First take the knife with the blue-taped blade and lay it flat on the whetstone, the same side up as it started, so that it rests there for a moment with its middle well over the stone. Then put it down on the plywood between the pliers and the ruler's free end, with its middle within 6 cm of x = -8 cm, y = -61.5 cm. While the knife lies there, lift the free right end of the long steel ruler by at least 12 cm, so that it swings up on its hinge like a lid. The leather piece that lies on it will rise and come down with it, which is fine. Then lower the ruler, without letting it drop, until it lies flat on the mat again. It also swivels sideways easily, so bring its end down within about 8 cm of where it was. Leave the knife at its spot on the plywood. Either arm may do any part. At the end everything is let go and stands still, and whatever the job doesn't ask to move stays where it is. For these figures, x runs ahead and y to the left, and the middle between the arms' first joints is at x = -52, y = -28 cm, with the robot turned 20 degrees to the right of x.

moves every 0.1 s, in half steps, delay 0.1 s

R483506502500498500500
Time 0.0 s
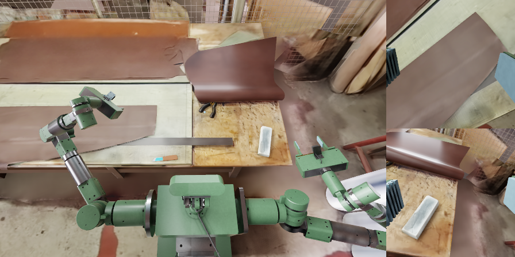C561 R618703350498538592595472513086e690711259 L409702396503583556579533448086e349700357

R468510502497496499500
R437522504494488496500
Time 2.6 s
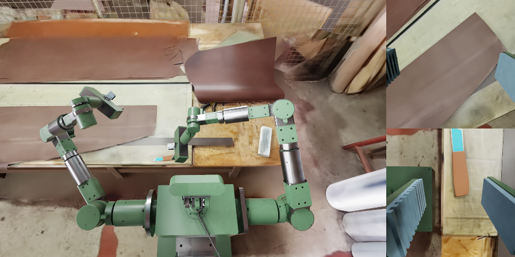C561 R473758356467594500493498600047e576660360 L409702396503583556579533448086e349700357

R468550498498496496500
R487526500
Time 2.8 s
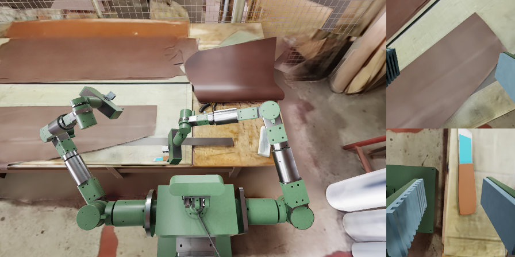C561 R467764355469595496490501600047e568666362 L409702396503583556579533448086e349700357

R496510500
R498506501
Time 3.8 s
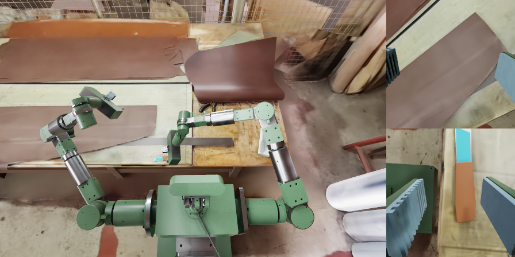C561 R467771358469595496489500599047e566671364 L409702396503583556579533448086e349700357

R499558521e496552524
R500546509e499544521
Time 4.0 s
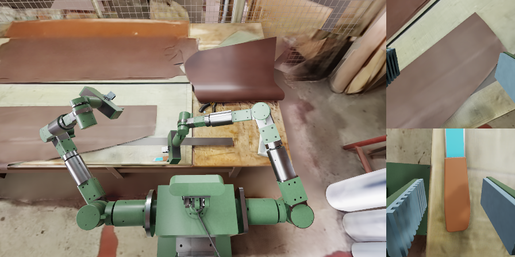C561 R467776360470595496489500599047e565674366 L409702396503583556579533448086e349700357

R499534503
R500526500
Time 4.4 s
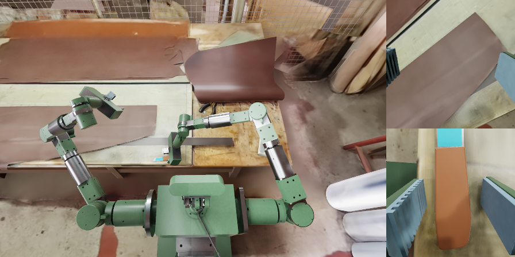C561 R467782361469595496488500599039e565680368 L409702396503583556579533448086e349700357

R500502504501500502481
R501500502500500500485
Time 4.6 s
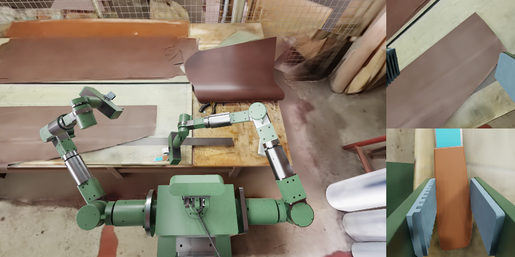C561 R466782362469595496489500599028e565680368 L409702396503583556579533448086e349700357

R500500500500500500485
R499500498500500500485
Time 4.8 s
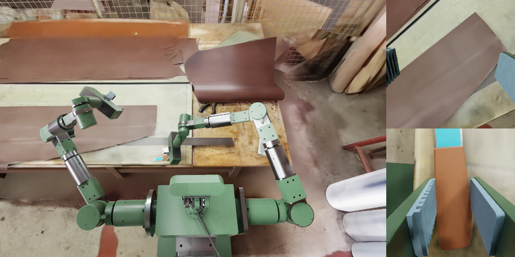C561 R466782362469595496489500599028e565680368 L409702396503583556579533448086e349700357

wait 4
R503484501
R503466501
R526440507500490500490
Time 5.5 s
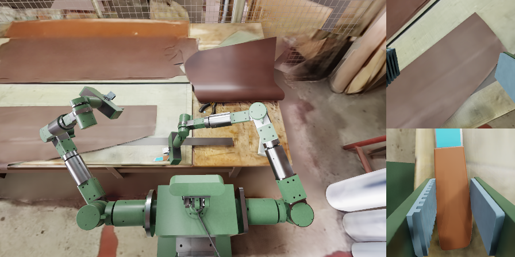C561 R467780362470595496488500599028e567678368 L409702396503583556579533448086e349700357

R547418510500482500490
R584432521500478500490
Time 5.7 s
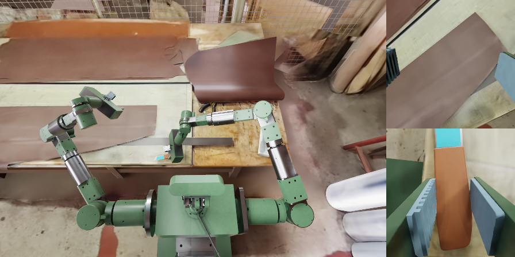C561 R470774362470595495483500599027e571676368 L409702396503583556579533448086e349700357

R611456526500474500490
R624480531500474500490
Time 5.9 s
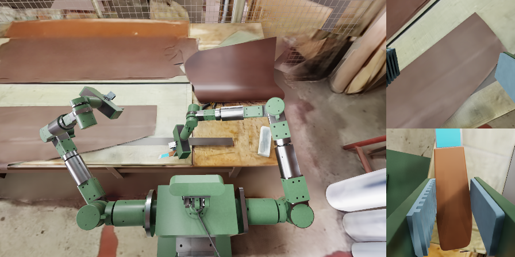C561 R480767364470595492473500596027e581674370 L409702396503583556579533448086e349700357

R626494530500474500490
R626498530500472500490
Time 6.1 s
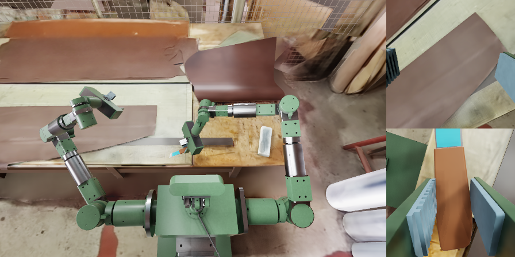C561 R493766367472595489463499593027e594674371 L409702396503583556579533448086e349700357

R628500529498470501490
R628500529498470501490
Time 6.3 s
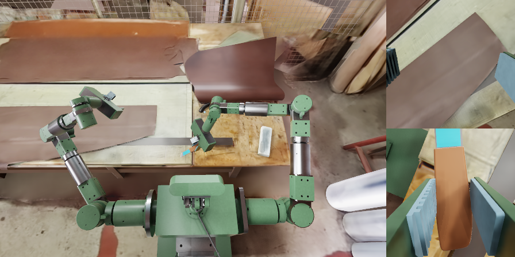C561 R510766371474595485450499586027e609677371 L409702396503583556579533448086e349700357

R628500529498470501490
R625498528500468500490
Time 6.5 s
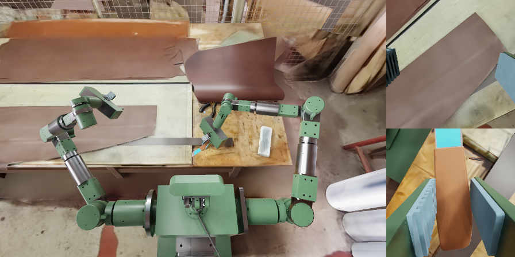C561 R523766374475595482439500579027e620680370 L409702396503583556579533448086e349700357

R625500528500468500490
R627500527500468500490
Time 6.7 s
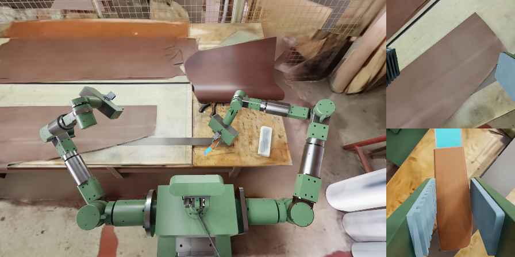C561 R537766376478595479429500571027e630682367 L409702396503583556579533448086e349700357

R628500529500470500490
R628500529500470500490
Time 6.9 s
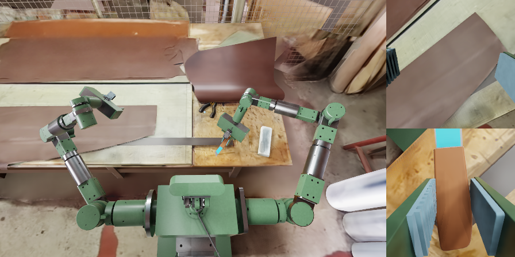C561 R550765378481595476421500561027e639684364 L409702396503583556579533448086e349700357

R627500527497470499490
R627500527497472499490
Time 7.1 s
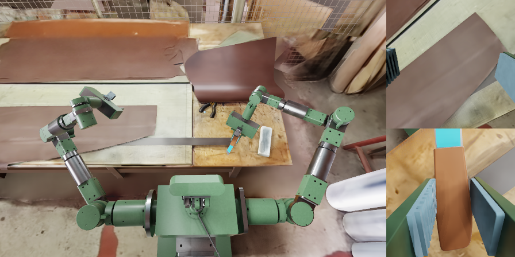C561 R560765381483595474415500553027e645686361 L409702396503583556579533448086e349700357

R625500528500474500490
R625500528500478500490
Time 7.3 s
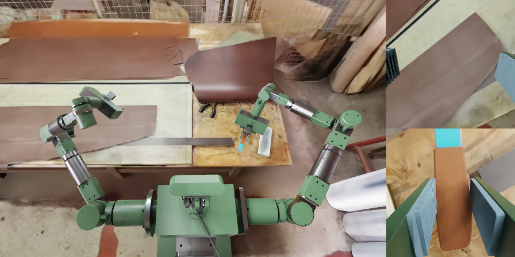C561 R573765384486595472410499543027e651687358 L409702396503583556579533448086e349700357

R627502527500480500490
R617510525500482500490
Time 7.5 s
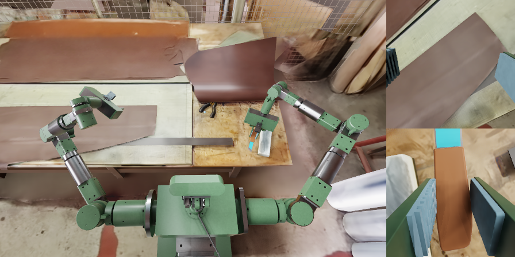C561 R589765388489595471406499533027e657689353 L409702396503583556579533448086e349700357

R607516523500484500490e532502471
R571524514500488500490e519502484
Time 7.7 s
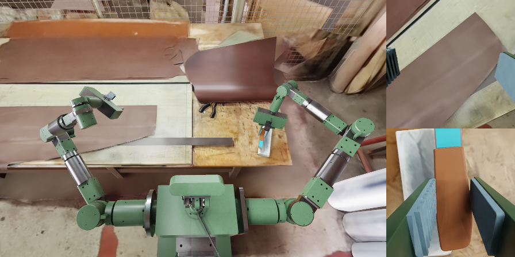C561 R598767389490595470404499528027e660690350 L409702396503583556579533448086e349700357

R539528508499492498490
R514518502
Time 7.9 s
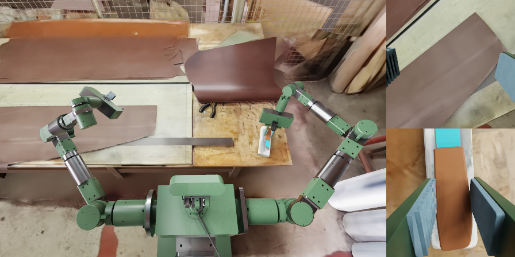C561 R606770391492595470403500524027e662690349 L409702396503583556579533448086e349700357

R504504500
hold
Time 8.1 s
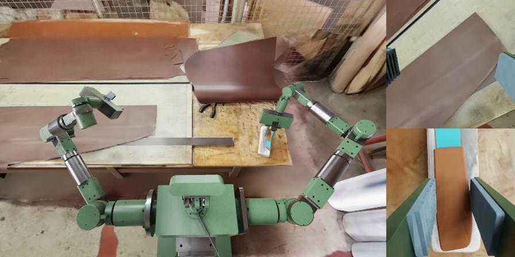C561 R606771391493595470403500523027e662691349 L409702396503583556579533448086e349700357

hold
R499514507
R500524513
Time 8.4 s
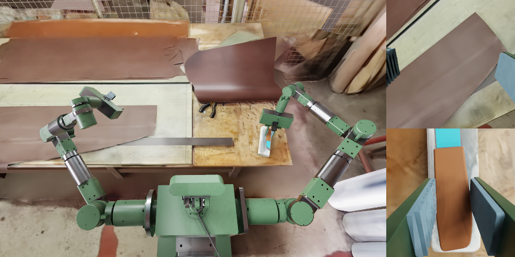C561 R606771391493595470403500523027e662691349 L409702396503583556579533448086e349700357

R501532511
R500534509
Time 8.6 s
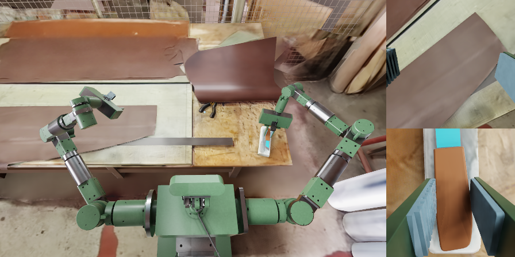C561 R606774393492595470403500523027e661692350 L409702396503583556579533448086e349700357

R500530504
R501524502
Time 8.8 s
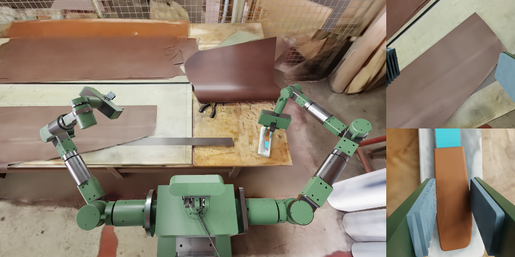C561 R606778393492595469403500523027e661694351 L409702396503583556579533448086e349700357

R501512502500500500519
R498502501500500500519
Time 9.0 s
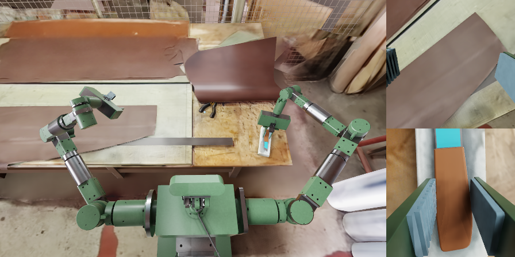C561 R606779393492595469403500523031e661694351 L409702396503583556579533448086e349700357

R498502501501500502511
R500500500500500500500
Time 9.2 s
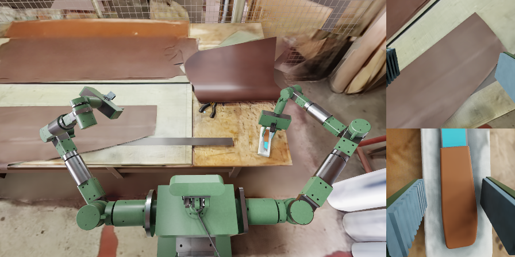C561 R607778394492595469403500524046e661694351 L409702396503583556579533448086e349700357

R500500500
R499504503
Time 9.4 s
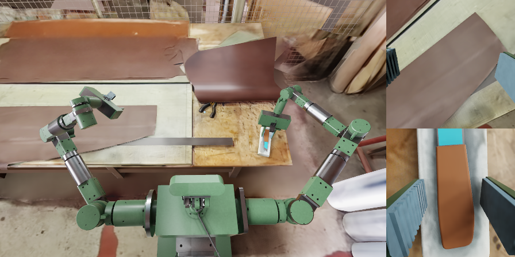C561 R607778394492595469403500524046e661694351 L409702396503583556579533448086e349700357

hold
hold
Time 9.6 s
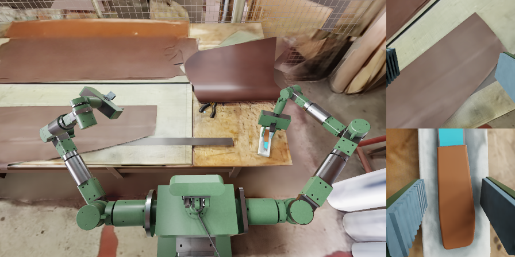C561 R607779394492595469403500524046e661694351 L409702396503583556579533448086e349700357

hold
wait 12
R500500500503500501466
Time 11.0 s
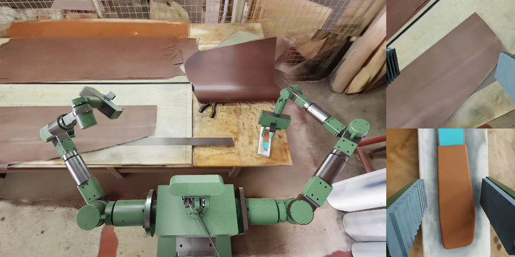C561 R607779394492595469403500524046e661694351 L409702396503583556579533448086e349700357

R499500498503500501466
R500498500500500500481
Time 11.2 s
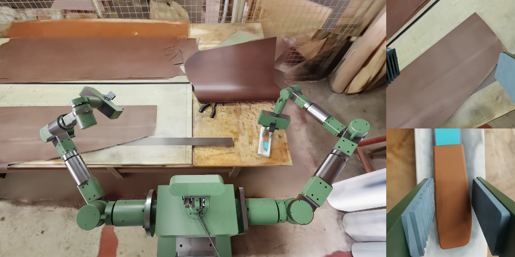C561 R606779394492595470403499524029e661694351 L409702396503583556579533448086e349700357

R500500500500500500485
R500500500500500500485
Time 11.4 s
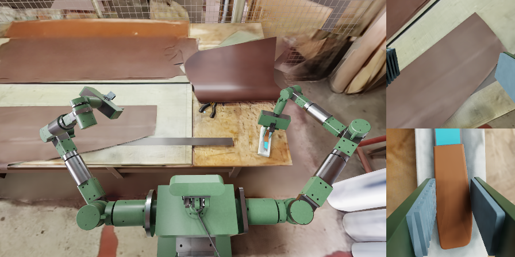C561 R606779394492595470403499524028e661694351 L409702396503583556579533448086e349700357

R500500500500500500485
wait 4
R496482502
R494466501500502500490
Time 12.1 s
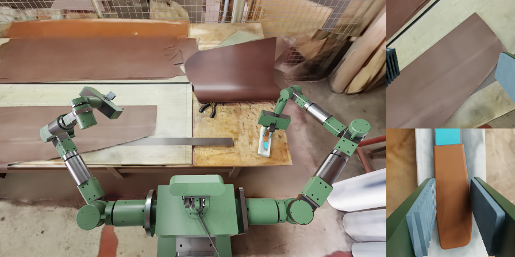C561 R606778394492595470403499524028e661694351 L409702396503583556579533448086e349700357

R467454510500524500490
R441444520500546500490
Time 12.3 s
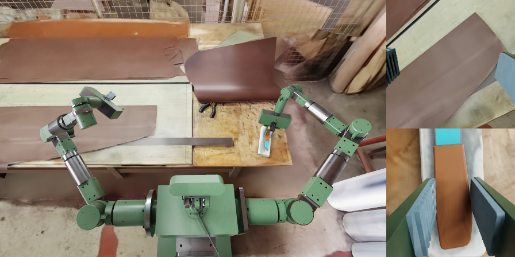C561 R605775394491595470404500528028e661693351 L409702396503583556579533448086e349700357

R410458530501554502490
R391474537501558502490
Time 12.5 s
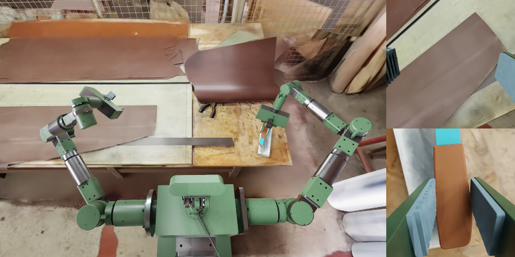C561 R595768398484595473414500551028e658690353 L409702396503583556579533448086e349700357

R387488537500560500490
R391496536500562500490
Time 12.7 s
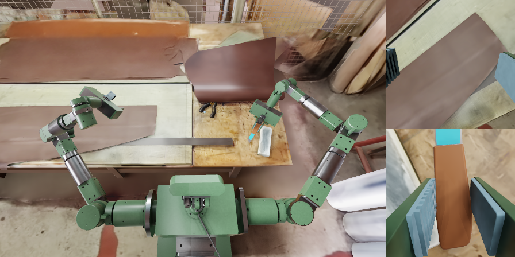C561 R583767401478595477428500570028e653689356 L409702396503583556579533448086e349700357

R391500537503562501490
R391502537503562501490
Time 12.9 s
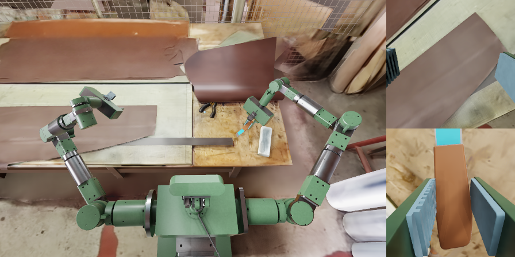C561 R572767406473595484448499585028e649688359 L409702396503583556579533448086e349700357

R394516534500562500490
R400530533500560500490
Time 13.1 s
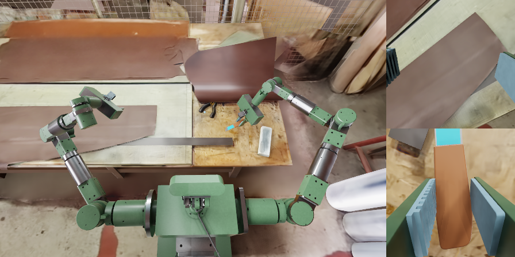C561 R560768410470595491470499595028e644687362 L409702396503583556579533448086e349700357

R424554526500550500490
R444574518500540500490
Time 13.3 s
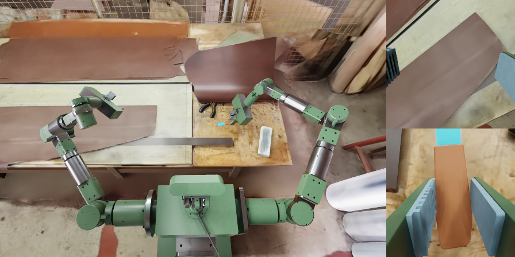C561 R551772413468595498490499599028e639687365 L409702396503583556579533448086e349700357

R470566508500520500490e473512518
R489550501e486512511
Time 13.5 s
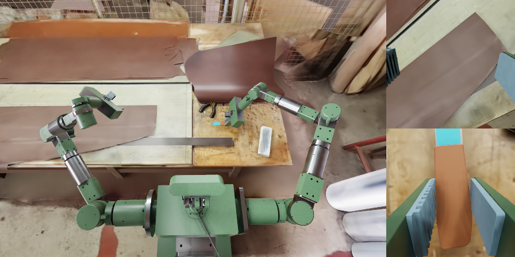C561 R548779414468595500498499600028e636688367 L409702396503583556579533448086e349700357

R497534499
R498528501
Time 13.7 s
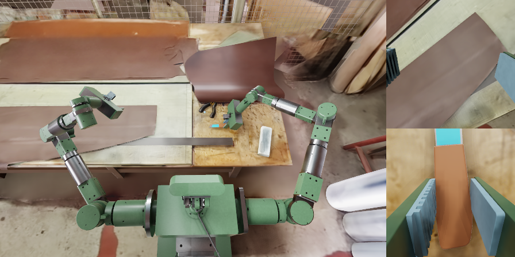C561 R547784414468595500499500600028e635690368 L409702396503583556579533448086e349700357

R500514500
R500504500
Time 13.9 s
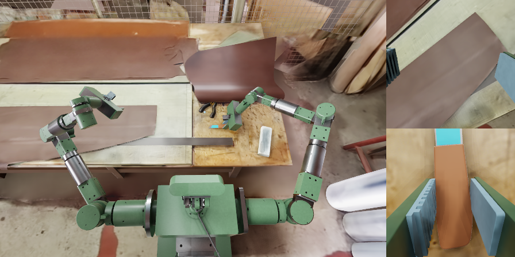C561 R547786414468595500499500600028e635691368 L409702396503583556579533448086e349700357

hold
hold
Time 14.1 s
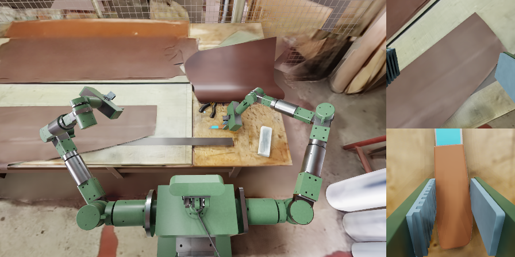C561 R547786414468595500499500600028e635691368 L409702396503583556579533448086e349700357

hold
R500500500500500500514
R500500500500500500513
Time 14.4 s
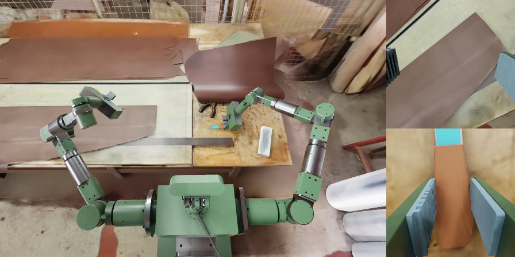C561 R547786414468595500499500600034e635691368 L409702396503583556579533448086e349700357

R500500500500500500506
hold
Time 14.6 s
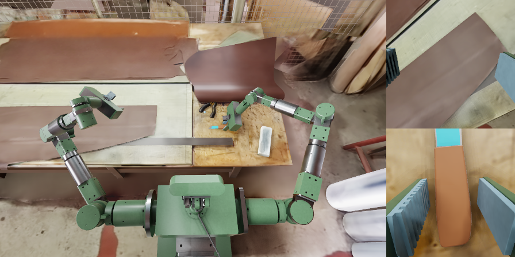C561 R547786414468595500499500600041e635691368 L409702396503583556579533448086e349700357

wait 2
R500484500
R500468500
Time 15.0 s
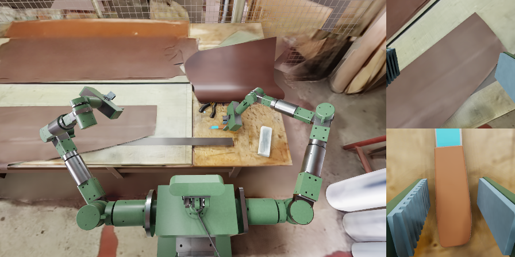C561 R548786414468595500499500600041e635691368 L409702396503583556579533448086e349700357

R499442489
R497422479501500497500
